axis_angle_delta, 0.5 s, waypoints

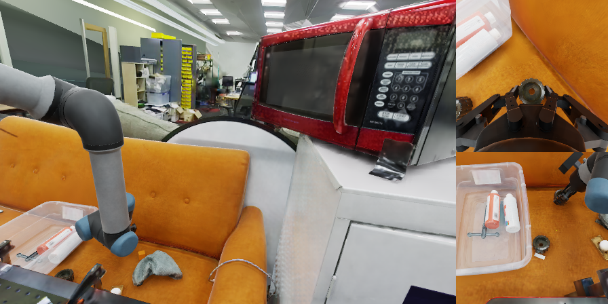R 564 26 47, 21 35 -91, 79 -61 -5, 58. Camera -121 -559 788, 93 17 -34, 21 -98 8

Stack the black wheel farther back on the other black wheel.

position: -10.4 2.1 0.9; rotation: -0.01 0.03 1.00 38.5; gripper: 1.8
